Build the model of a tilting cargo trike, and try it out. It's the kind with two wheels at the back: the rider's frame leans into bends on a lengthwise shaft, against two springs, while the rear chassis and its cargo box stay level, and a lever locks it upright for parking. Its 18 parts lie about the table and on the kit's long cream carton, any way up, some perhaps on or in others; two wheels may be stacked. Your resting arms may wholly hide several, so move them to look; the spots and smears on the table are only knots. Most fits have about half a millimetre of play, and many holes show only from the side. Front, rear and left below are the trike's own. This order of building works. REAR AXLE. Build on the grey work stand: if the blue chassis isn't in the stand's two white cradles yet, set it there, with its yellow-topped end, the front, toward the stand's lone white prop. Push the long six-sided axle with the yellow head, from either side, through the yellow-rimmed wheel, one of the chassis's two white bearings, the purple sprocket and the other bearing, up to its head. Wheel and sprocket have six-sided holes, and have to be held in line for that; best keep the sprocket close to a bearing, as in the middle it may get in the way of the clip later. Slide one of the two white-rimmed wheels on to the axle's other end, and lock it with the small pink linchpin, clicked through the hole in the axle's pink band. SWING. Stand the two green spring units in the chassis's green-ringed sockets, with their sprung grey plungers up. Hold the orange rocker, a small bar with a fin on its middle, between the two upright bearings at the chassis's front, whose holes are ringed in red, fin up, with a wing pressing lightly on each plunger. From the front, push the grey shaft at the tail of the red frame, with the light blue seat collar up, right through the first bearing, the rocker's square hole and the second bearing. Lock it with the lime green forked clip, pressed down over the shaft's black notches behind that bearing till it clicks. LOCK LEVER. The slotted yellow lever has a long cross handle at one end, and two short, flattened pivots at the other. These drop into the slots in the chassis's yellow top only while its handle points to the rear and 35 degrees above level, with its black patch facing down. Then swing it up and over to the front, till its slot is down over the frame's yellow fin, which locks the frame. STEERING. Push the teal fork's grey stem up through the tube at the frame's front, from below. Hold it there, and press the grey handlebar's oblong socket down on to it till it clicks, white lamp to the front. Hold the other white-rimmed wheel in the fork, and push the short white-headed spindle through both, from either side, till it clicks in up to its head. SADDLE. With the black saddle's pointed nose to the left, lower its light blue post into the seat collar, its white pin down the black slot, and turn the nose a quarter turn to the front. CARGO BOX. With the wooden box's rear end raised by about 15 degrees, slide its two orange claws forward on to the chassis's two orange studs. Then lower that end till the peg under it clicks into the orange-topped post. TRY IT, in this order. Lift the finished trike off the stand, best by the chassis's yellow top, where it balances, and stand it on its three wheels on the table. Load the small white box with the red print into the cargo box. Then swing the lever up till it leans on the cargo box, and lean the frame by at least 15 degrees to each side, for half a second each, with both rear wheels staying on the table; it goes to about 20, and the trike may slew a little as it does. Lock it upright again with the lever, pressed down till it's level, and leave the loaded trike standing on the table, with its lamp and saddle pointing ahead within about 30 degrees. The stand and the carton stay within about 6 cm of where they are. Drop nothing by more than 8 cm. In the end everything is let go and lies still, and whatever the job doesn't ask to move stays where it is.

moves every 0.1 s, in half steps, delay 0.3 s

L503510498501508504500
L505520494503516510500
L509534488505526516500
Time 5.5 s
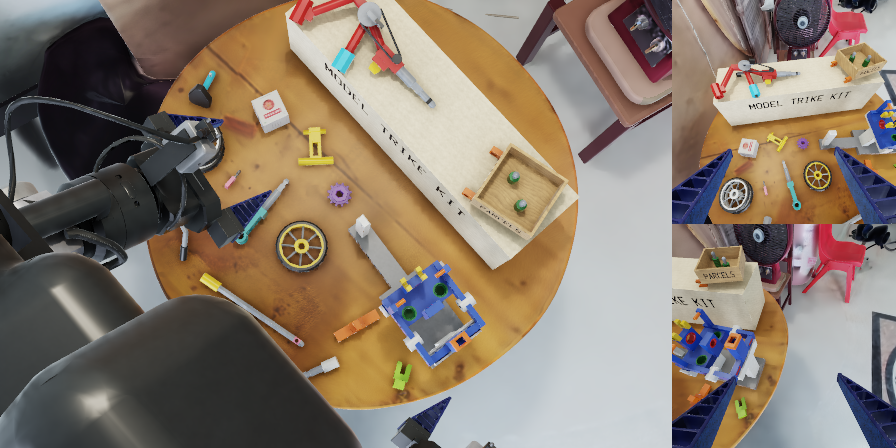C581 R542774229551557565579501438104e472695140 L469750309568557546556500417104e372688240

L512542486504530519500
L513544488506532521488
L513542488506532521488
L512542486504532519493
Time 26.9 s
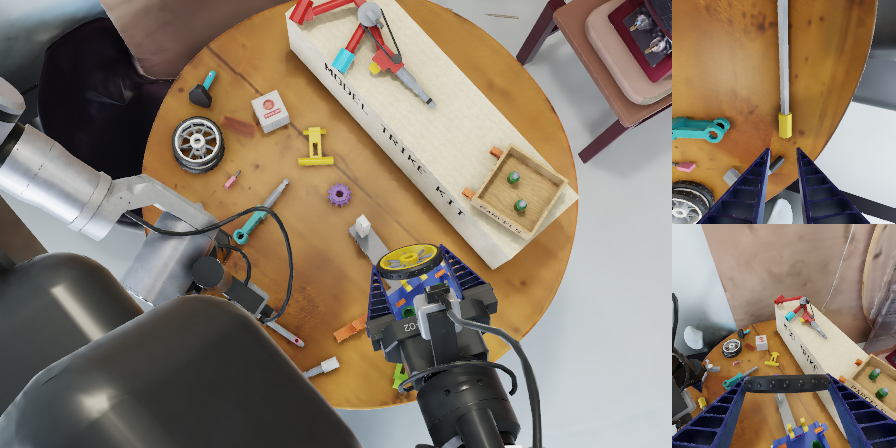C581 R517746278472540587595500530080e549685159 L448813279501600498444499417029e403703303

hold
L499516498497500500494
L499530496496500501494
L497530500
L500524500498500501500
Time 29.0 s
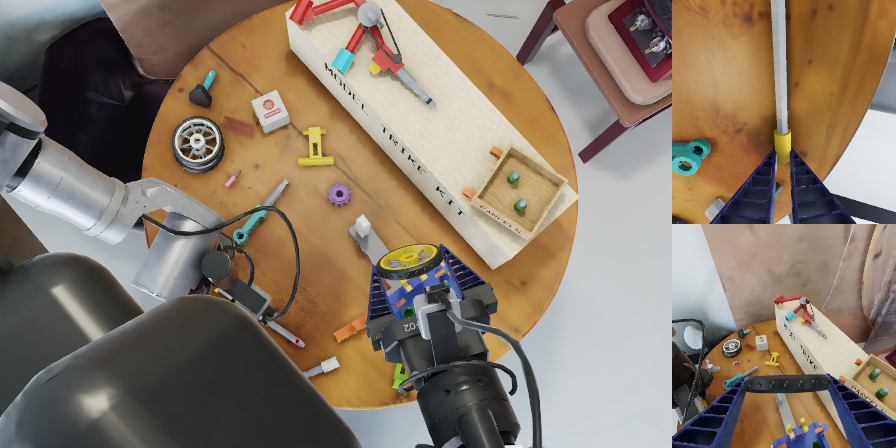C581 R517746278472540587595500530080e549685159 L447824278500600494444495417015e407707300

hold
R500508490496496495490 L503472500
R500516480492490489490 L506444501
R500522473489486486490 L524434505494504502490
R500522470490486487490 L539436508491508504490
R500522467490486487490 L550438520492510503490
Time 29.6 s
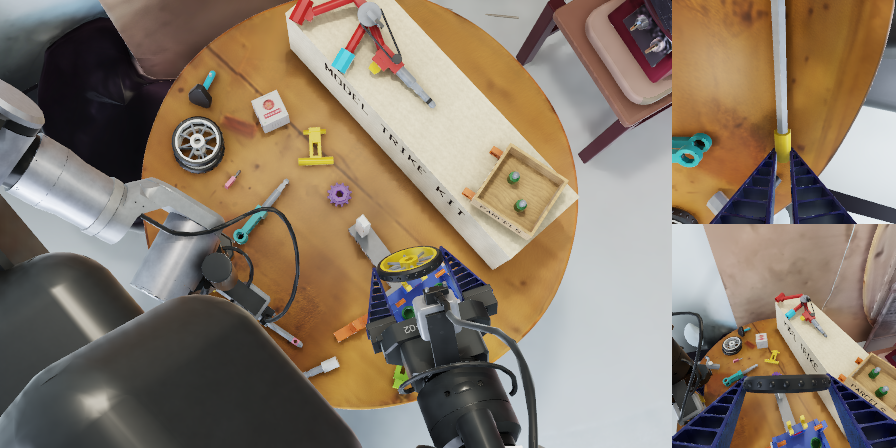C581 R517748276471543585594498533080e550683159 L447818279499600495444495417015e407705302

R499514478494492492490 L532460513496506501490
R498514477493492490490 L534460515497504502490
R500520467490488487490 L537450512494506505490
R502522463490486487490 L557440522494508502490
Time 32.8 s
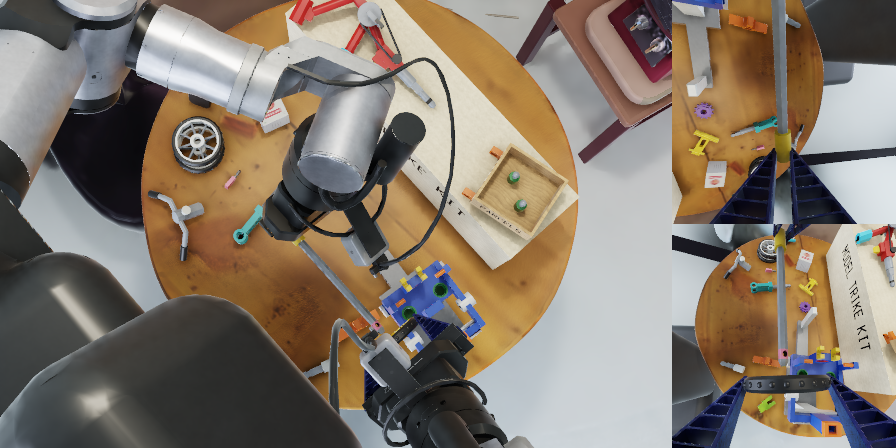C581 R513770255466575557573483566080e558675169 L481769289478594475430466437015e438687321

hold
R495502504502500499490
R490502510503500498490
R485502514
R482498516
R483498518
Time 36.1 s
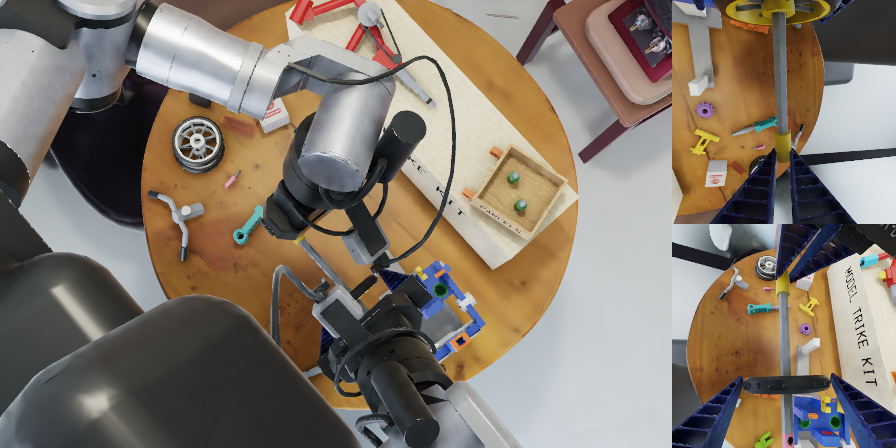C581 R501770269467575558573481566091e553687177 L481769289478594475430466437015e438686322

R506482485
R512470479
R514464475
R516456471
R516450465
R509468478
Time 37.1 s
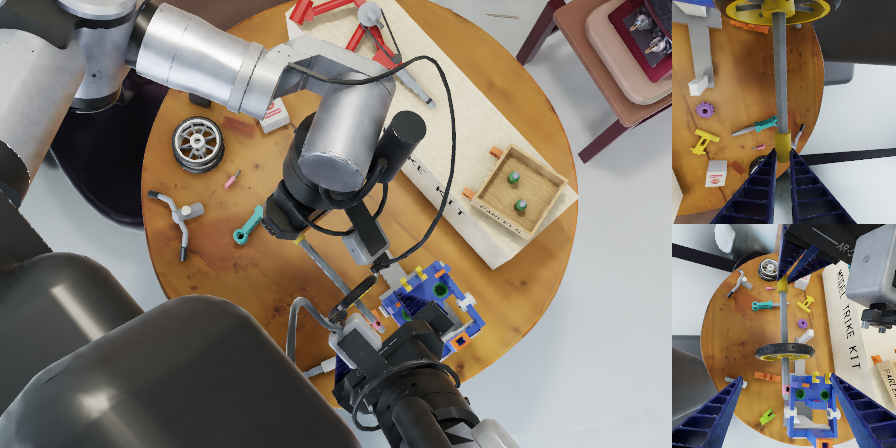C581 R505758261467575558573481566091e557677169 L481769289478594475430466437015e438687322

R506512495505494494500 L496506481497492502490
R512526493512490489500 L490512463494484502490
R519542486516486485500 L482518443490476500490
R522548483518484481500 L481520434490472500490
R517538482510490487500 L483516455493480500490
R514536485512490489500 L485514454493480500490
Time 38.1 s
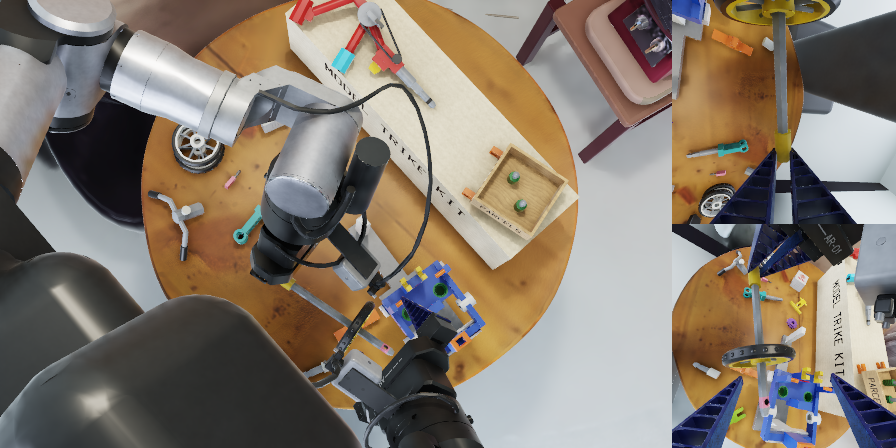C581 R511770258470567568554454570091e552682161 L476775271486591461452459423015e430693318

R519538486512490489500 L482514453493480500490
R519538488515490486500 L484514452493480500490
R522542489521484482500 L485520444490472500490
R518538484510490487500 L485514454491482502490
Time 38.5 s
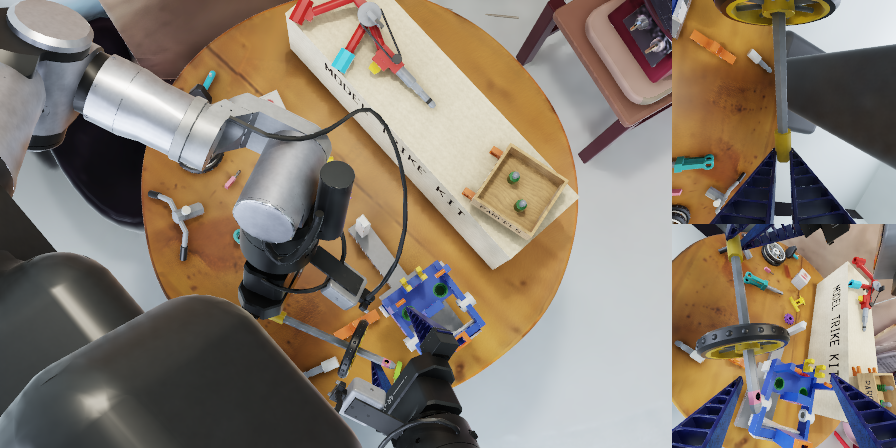C581 R514776256470563571544443569091e547686157 L473778261492589454464455418015e423697315

R522538486512490486500 L491514459491480502490
R520542490521482482500 L499518448490470500490
R530558477520484480500 L494524442488466501490
R532558479522484479500 L501522444488466501490
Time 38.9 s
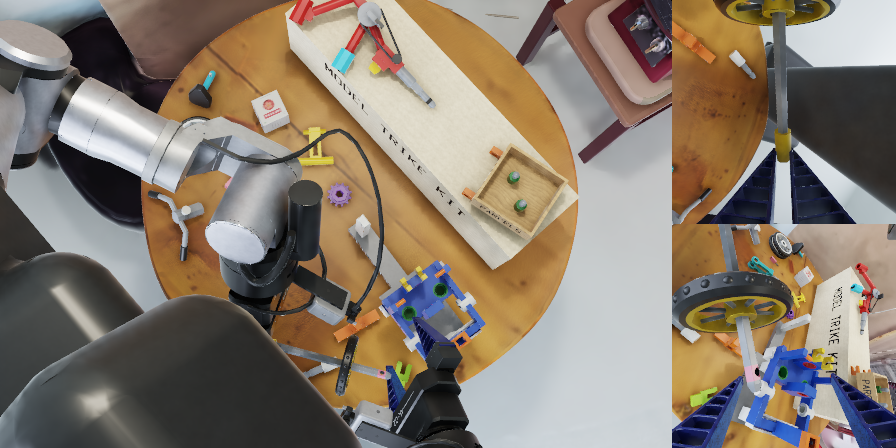C581 R517782255469558576531431565091e541691155 L471781253499586449477451416015e417701311

R530558480522484479500 L505522451488466501490
R532558479520484477500 L511524454488466501490e463522448
R524536485509492486500 L514526459488466501490e466522445
R514516492 L516524461488464501490
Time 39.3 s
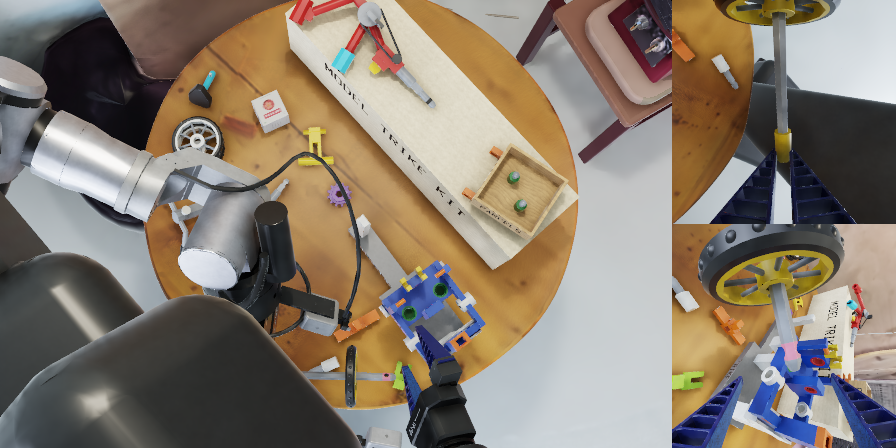C581 R522793252465547581509416553091e532701159 L472786241514582444500443418015e408705303

L516526465490464503490
L519524466488466501490
L511516482493480500490
L508514484494484502490
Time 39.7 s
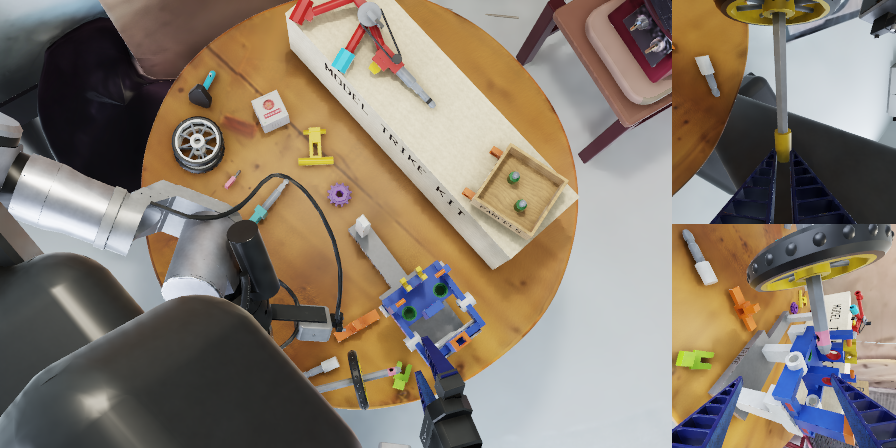C581 R524797250466546582502413550091e528706165 L475791232528577443520437425015e402709293

L515514484494478502490
L512516479494478502490
Re487506500 L504510489496488501490
Re487506500 L508508494497492500490
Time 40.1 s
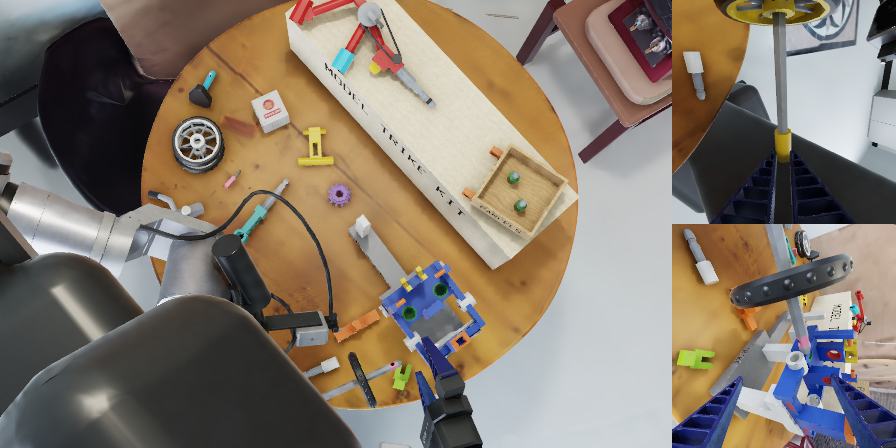C581 R525797250466546582502413550091e528706165 L478794229535574443530434432015e400710287

L513508498497490500490
L512508496497490500490
L510506497498492501490
L510506497497492502490
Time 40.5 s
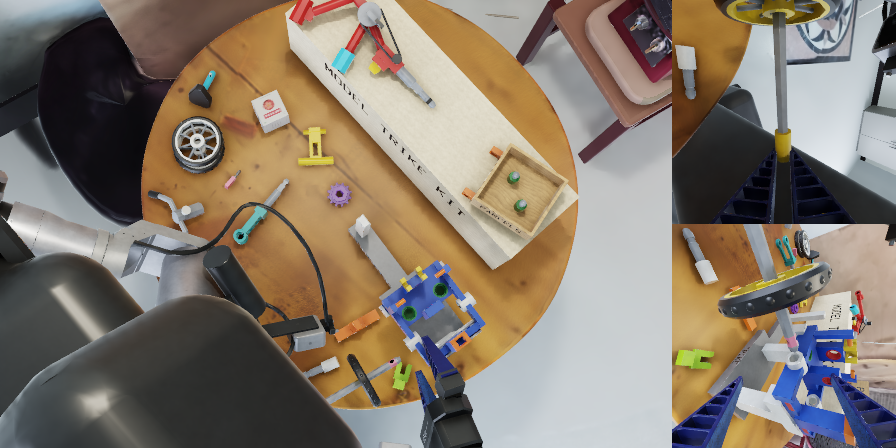C581 R525797251466546582502413549091e527706165 L480796226541573445537431437015e399711282

L509506498497492500490
L507506500498492501490
L506504498498494501490
L504502499
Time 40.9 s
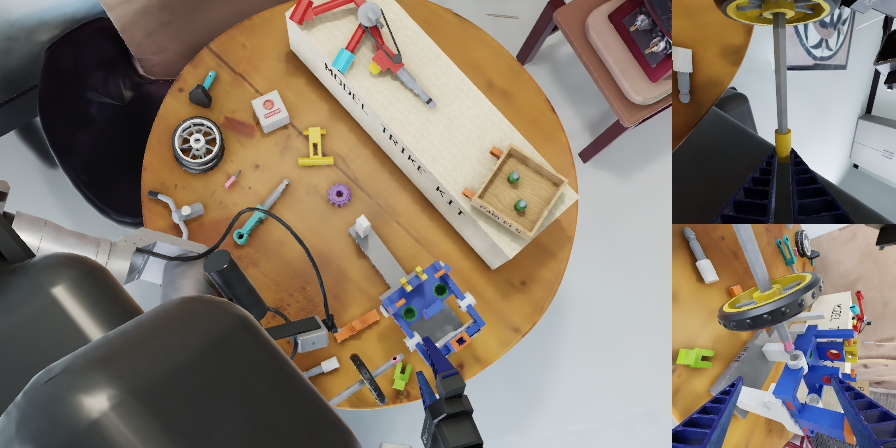C581 R525797250466546582501413550091e527706165 L483797226544572446541430441015e399712280

hold
hold
hold
L506500505
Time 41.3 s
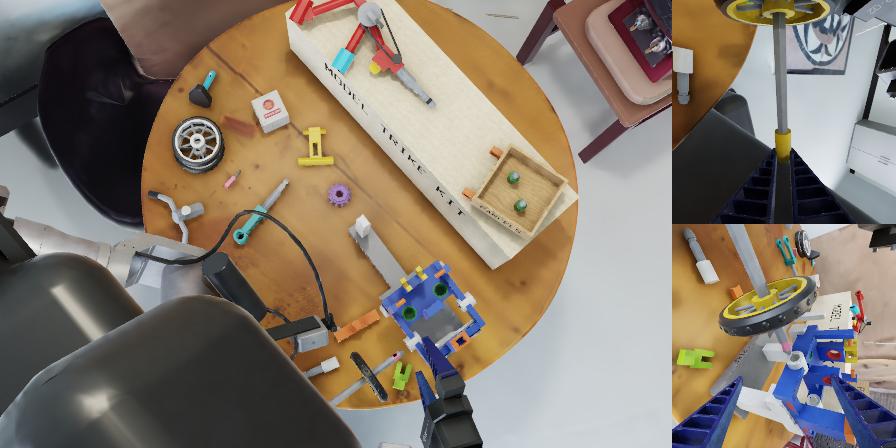C581 R525797250466546582502413550091e527706165 L483797225545572447542430442015e399712279

L512500509500498497490
L510500507
L508500507
L510500507
L510500507
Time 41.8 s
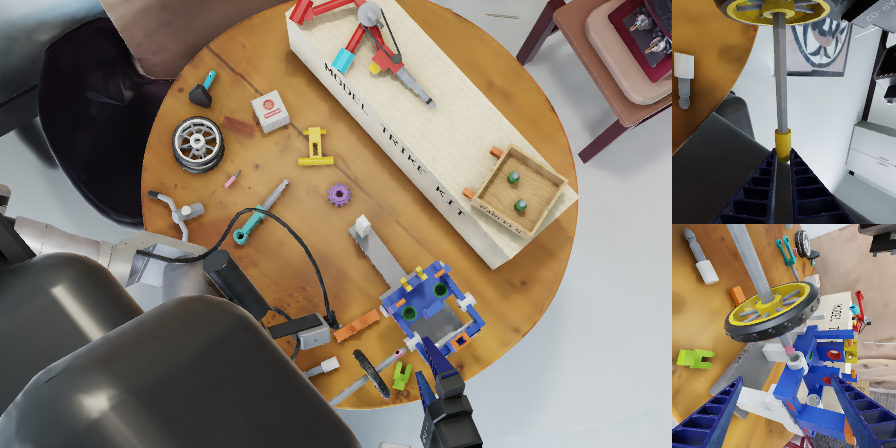C581 R525797250466546582502413550091e527706165 L485798226546571447542430442015e400713279

L508500507
L508500507
L509500508
L505500504
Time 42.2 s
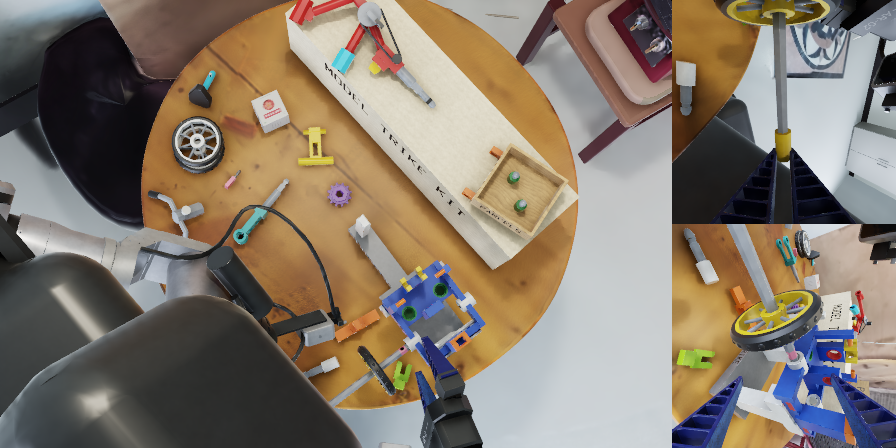C581 R525797250466546582502413550091e527706165 L486797227546571447542430443015e401713280

hold
hold
hold
hold
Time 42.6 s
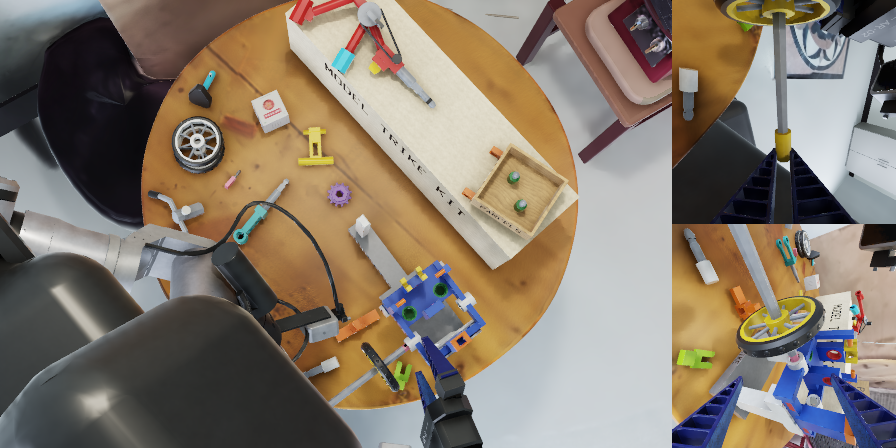C581 R525797250466546582502413550091e527706165 L487797228546571447542430443015e402713280

hold
L501500502
L503500500
L514500509
L527500520
L523498518
L519500516
L521500514
L522500516
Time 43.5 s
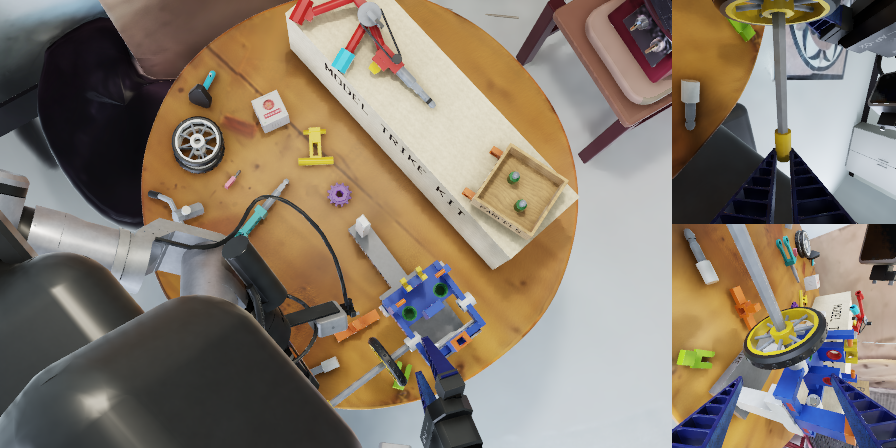C581 R525797250466546582502413550091e527706165 L490797230546571447542430442015e405714281

L512500509
L509500508
L512500509
L513500510
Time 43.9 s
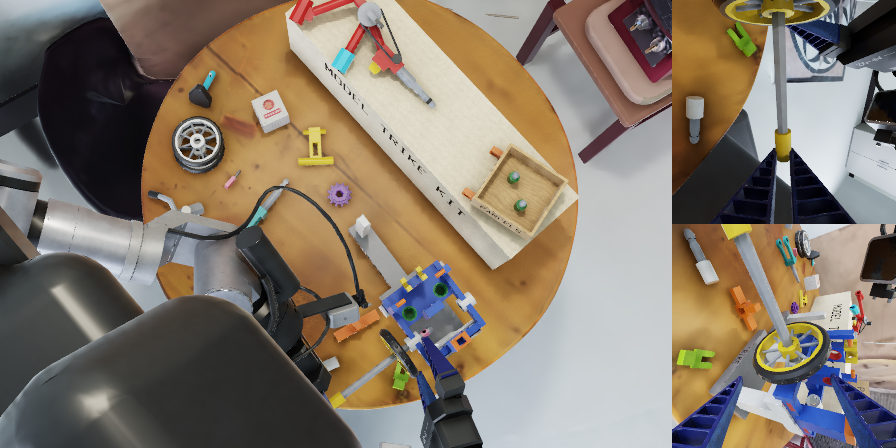C581 R525797250466546582502413550091e527706165 L494797233546571447542430442015e408714283

L510498507
L510500507
L510500507
L509500508
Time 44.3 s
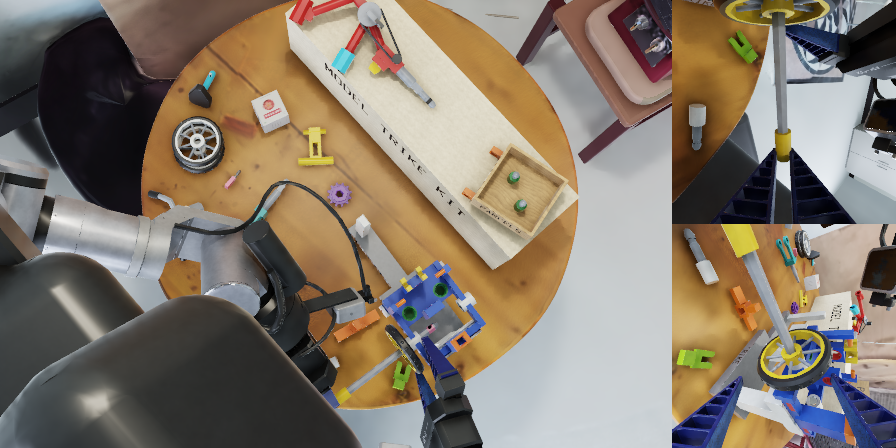C581 R525797250466546582502413550091e527706165 L496797234546571447542430442015e409714284

L506500505
L504498502
hold
hold
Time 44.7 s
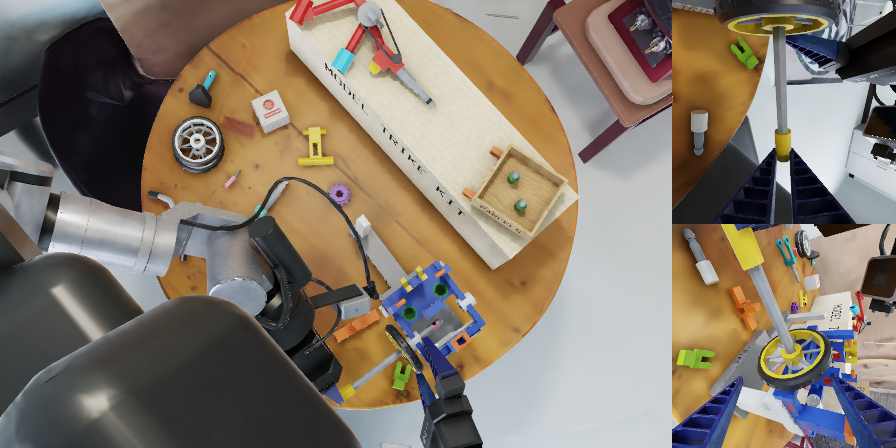C581 R525797250466546582502413550091e527706165 L497798236546571447542430442015e411714284

hold
hold
L500500500500500500514
L500500500500500500510
L500500500500500500507
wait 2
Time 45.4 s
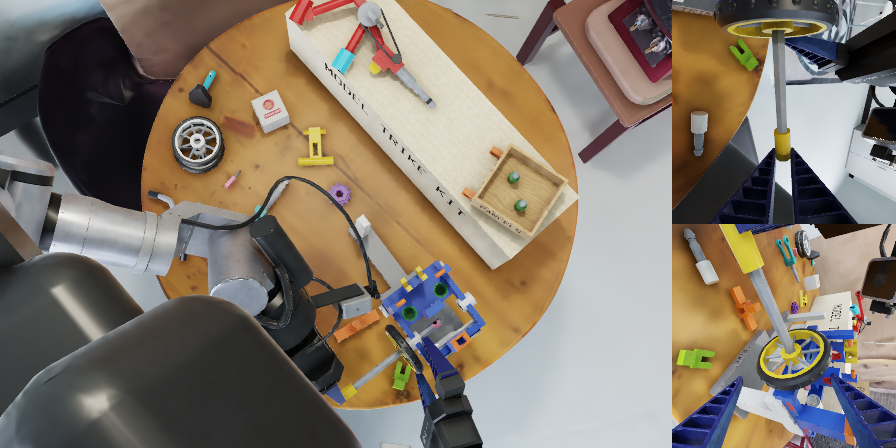C581 R525797250466546582502413550091e527706165 L498797236546571447542430442020e411714284

hold
L495492506
L490484513
L481474524
L474464529
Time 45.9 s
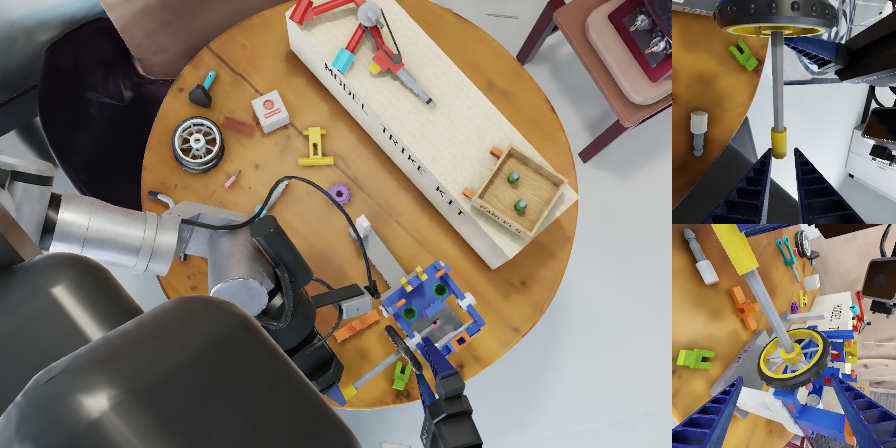C581 R525797250466546582502413550091e527706165 L498797236546571447542430443024e410714285

L484476519
L495492504
hold
hold
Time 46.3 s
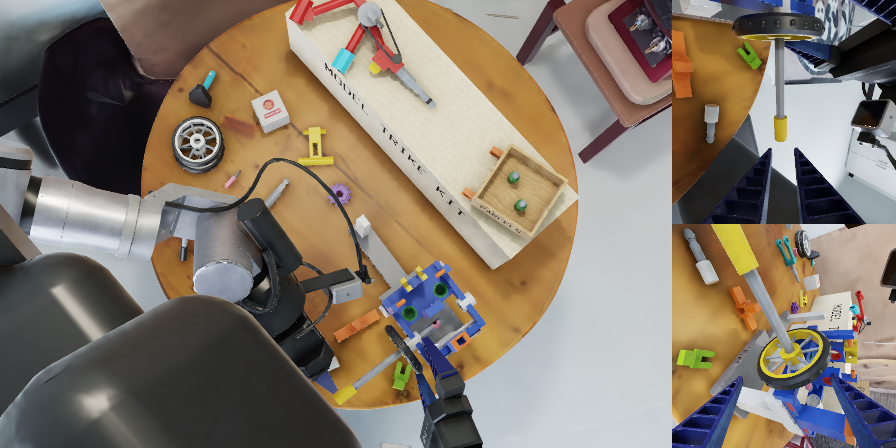C581 R525797250466546582502413550091e527706165 L494792240546571447542430442024e406712288

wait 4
L498508527508502501500
L497516552517504500500
L501518572524506499527
L501518572524506499527
L503518570524506499515
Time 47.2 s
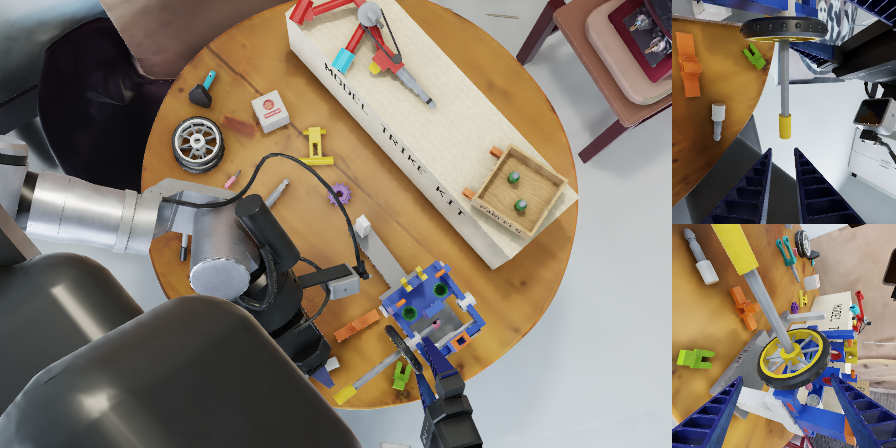C581 R525797250466546582502413550091e527706165 L493793245545574451541434438024e406711290

L500520573526506501500
L501520574526506501500
L501520574524506499500
L501520574524506499500
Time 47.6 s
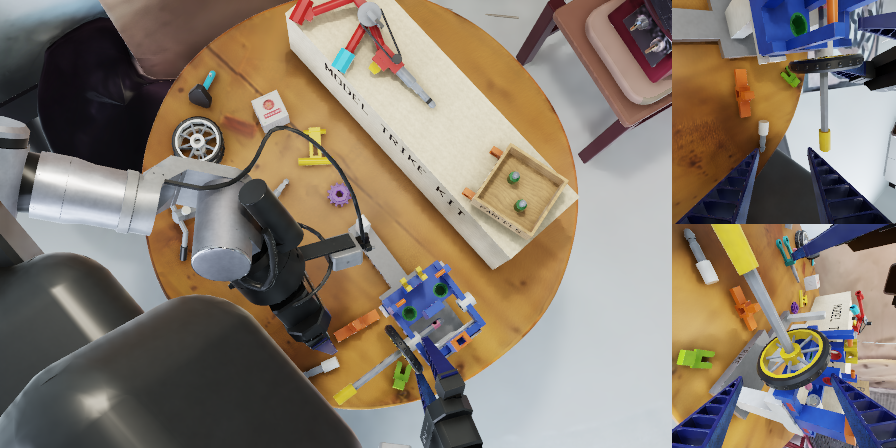C581 R525797250466546582502413550091e527706165 L493797259543582462538446425050e406710294

L499520576526506501500
L500518573526506501500
L498520574526506501500
L499520576526506501500
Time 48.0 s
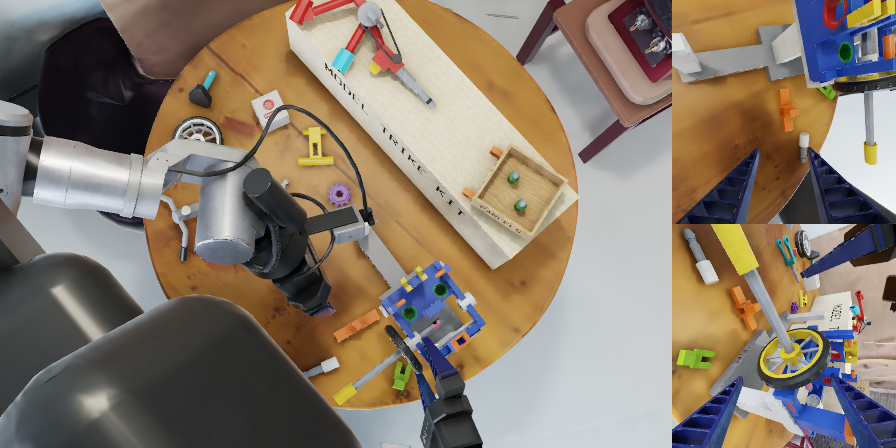C581 R525797250466546582502413550091e527706165 L493800272542587474535458416050e408709296

L501520574524506499500
L500518573524508499500
L498520574526506501500
L499518566523506500500e508504494
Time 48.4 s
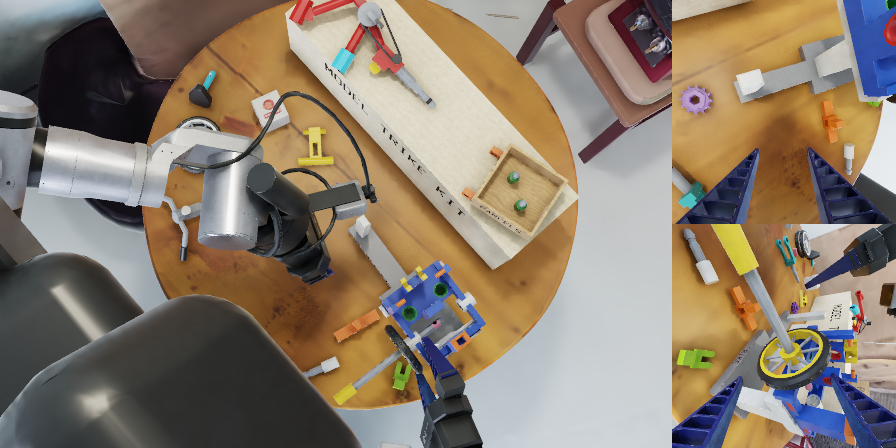C581 R525797250466546582502413550091e527706165 L493805288541591490530476408050e409708298

L500512540513504500500
L502512533510502500500
L504516532512502499500
L506514528510502500500
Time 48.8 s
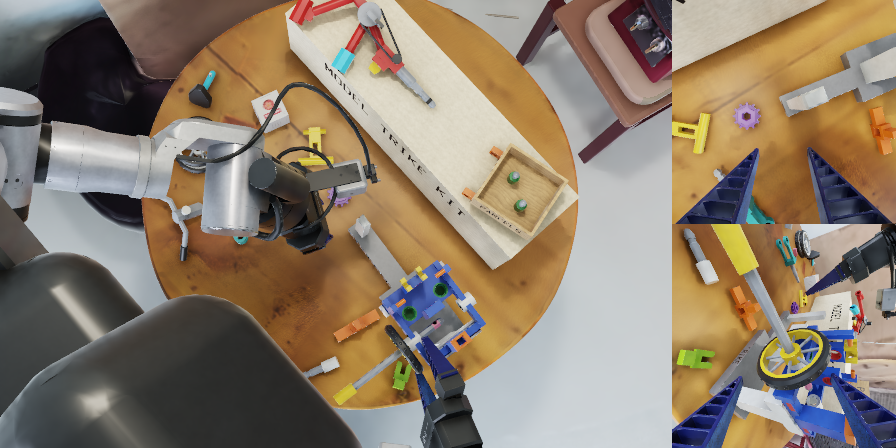C581 R525797250466546582502413550091e527706165 L493808299540592501526489404050e411708299

L504512522507502500500
L506510521507502500500
L502510516
L504506512504502499500
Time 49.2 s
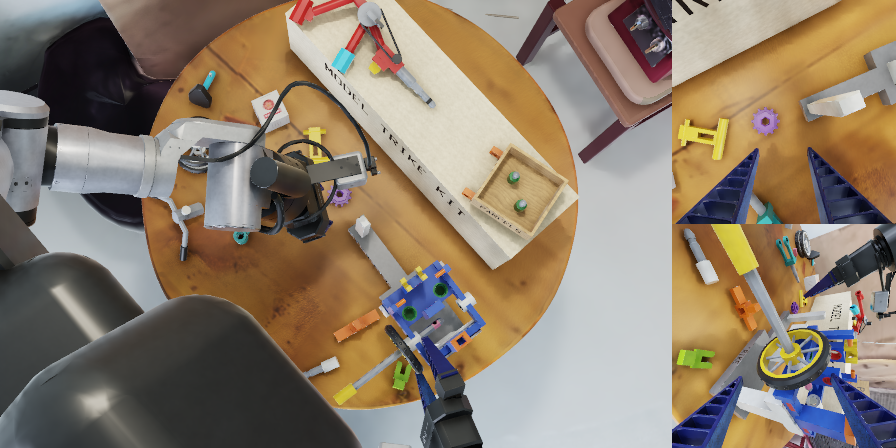C581 R525797250466546582502413550091e527706165 L493811305540591506525496403050e412709298

L504504512
L503506510503502500500
L503506510504500499500
L504504509
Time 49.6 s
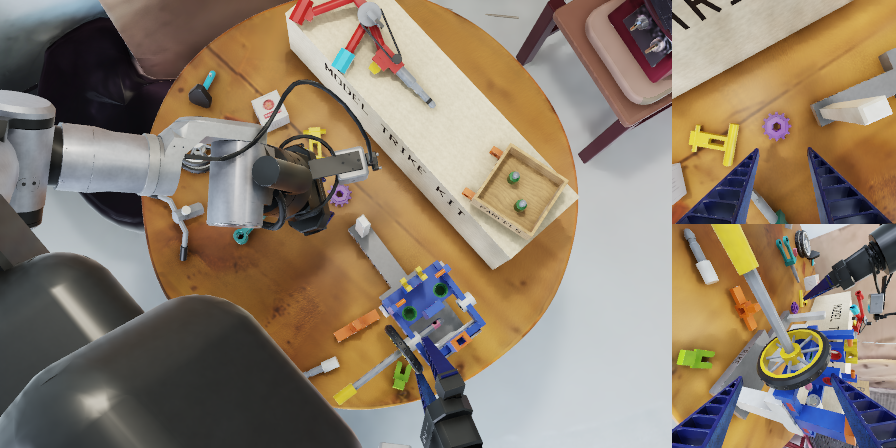C581 R525797250466546582502413550091e527706165 L493813309540591509524499403050e414709298

L501502504
L501500504
L502500503
L502500503
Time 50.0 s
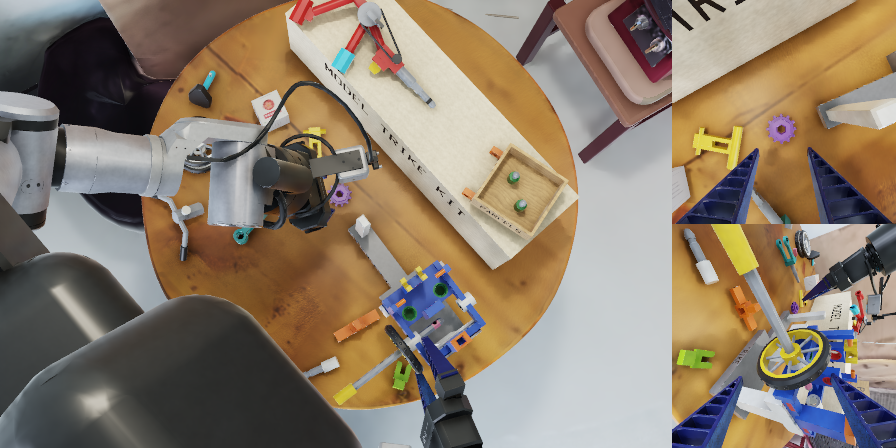C581 R525797250466546582502413550091e527706165 L493814310540591511524501403050e414709298

hold
hold
hold
hold
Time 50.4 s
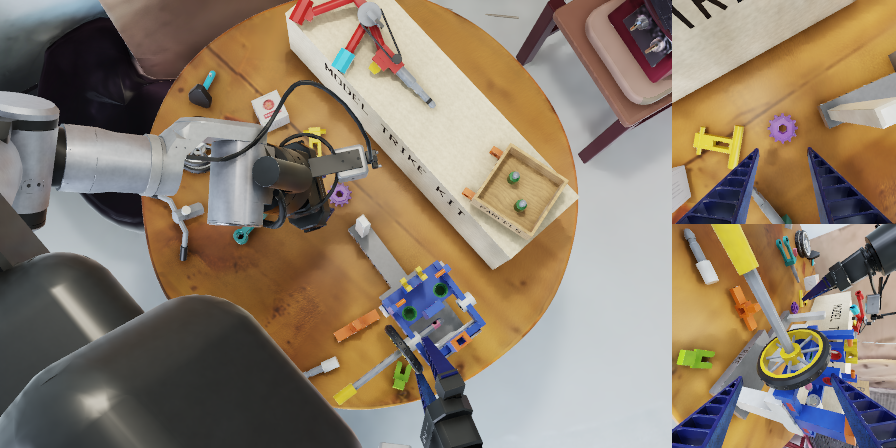C581 R525797250466546582502413550091e527706165 L493814310541591511524501403050e415710298

hold
L507514502
L512526503501502502500
L510530503
L507526502
L502520503
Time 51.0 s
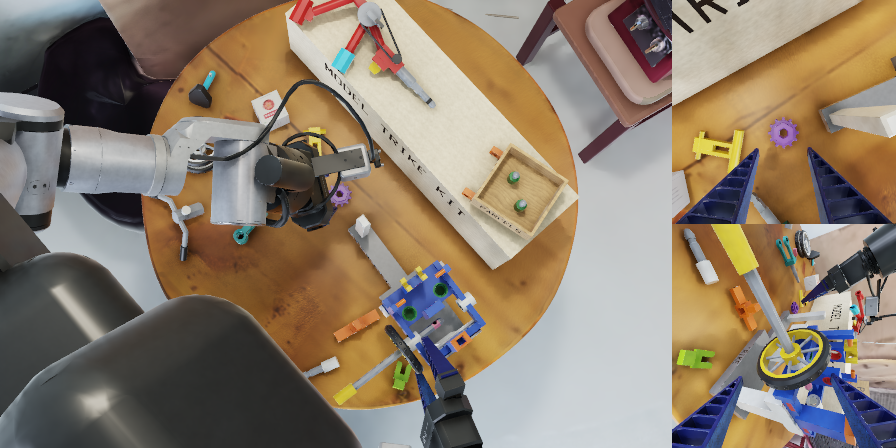C581 R525797250466546582502413550091e527706165 L495816311541591511523501403050e417710297

L501512502
L502510499
L503512498
L502512499
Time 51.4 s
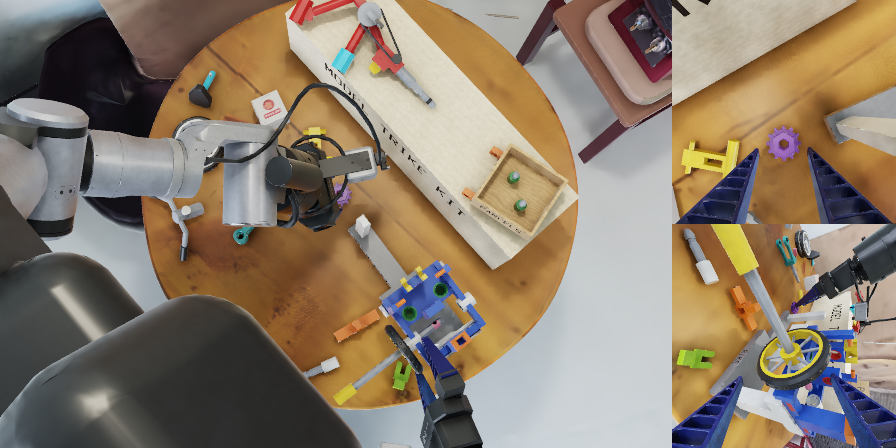C581 R525797250466546582502413550091e527706165 L496820311540591511523502403050e422711296

L501512502
L503510500
L502508499
L500506500500500500460
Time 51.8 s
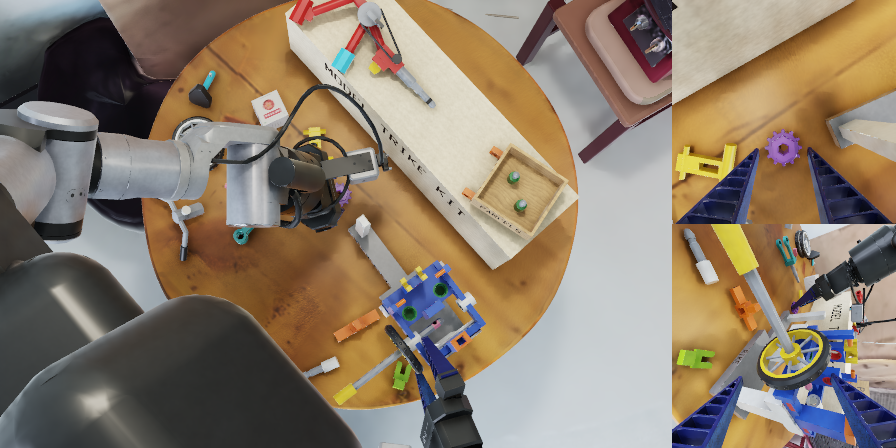C581 R525797250466546582502413550091e527706165 L497822311540591511523502403050e424711295

L499502498500500500460
L499500498500500500463
L499500498500500500464
L497502500498500501464
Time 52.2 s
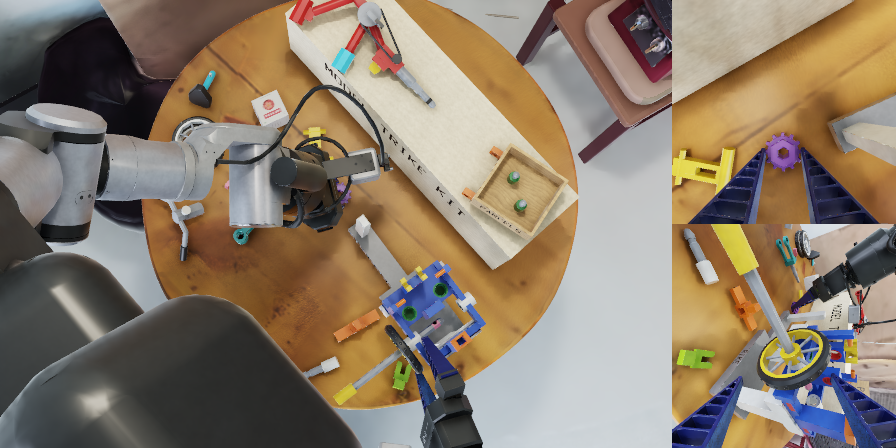C581 R525797250466546582502413550091e527706165 L498823312540591511523502403037e426711295

hold
hold
hold
hold
